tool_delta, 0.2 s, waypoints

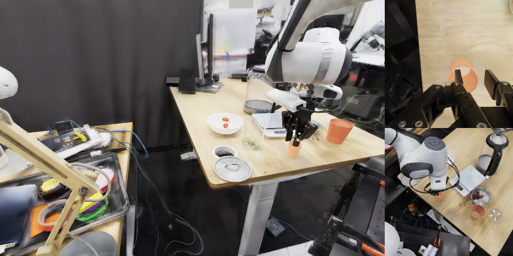R 346 354 548, 0 100 -2, -22 2 97, 35. Camera 411, 0 48 88, 100 1 0

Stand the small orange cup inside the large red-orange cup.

R496506503497499500501
